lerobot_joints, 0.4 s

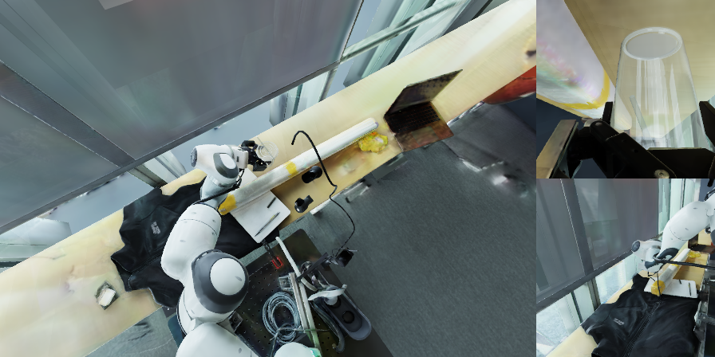R joints 19 85 -50 -67 -1 133 103, 691 -316 93, -10 -79 -61, 99 -11 -1, 79. Camera 336 -93 986, 27 -18 -94, -51 -86 2
{"j1.pos": 19.4, "j2.pos": 84.6, "j3.pos": -50.3, "j4.pos": -67.0, "j5.pos": -0.6, "j6.pos": 132.7, "j7.pos": 102.6, "grip.pos": 88}

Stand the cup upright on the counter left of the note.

{"j1.pos": 22.7, "j2.pos": 79.0, "j3.pos": -51.4, "j4.pos": -72.8, "j5.pos": -0.8, "j6.pos": 132.0, "j7.pos": 100.7, "grip.pos": 88}
